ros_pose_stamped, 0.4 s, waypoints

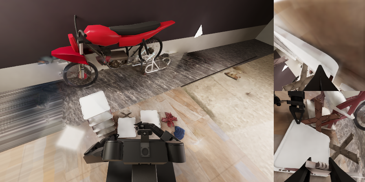R 348 62 195, 22 85 -48, 79 14 60, 32. L 293 271 26, 48 -57 -67, 12 80 -59, 0. Camera -123 65 1420, 64 -2 -77, -1 -100 2
right_pose: {position: {x: 0.3476, y: 0.0616, z: 0.1950}, orientation: {x: -0.439, y: -0.740, z: -0.490, w: 0.142}}
right_gripper: {position: 0.0322}
left_pose: {position: {x: 0.2928, y: 0.2705, z: 0.0262}, orientation: {x: -0.025, y: 0.913, z: -0.317, w: 0.257}}
left_gripper: {position: 0.0000}

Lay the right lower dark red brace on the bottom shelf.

right_pose: {position: {x: 0.3395, y: 0.0695, z: 0.1944}, orientation: {x: -0.313, y: -0.829, z: -0.454, w: 0.096}}
right_gripper: {position: 0.0000}
left_pose: {position: {x: 0.3005, y: 0.2685, z: 0.0380}, orientation: {x: -0.025, y: 0.917, z: -0.312, w: 0.249}}
left_gripper: {position: 0.0001}
